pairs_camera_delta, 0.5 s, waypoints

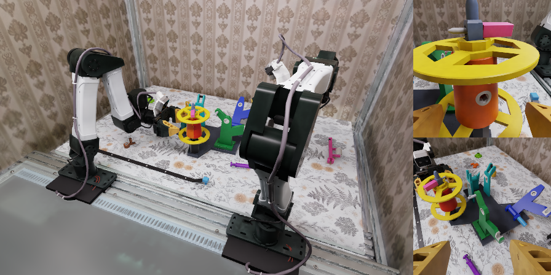R 163 -113 723, -57 -3 82, 76 -38 52, 53. L -91 -47 876, 93 22 -30, -37 53 -77, 74. Camera 598, 0 -82 -58

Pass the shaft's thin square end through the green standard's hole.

R: position x=+0 y=+0 z=+0 grip=+1 | L: position x=+19 y=-5 z=+0 rotation rx=+0.1 ry=-1.3 rz=-1.0 grip=+1
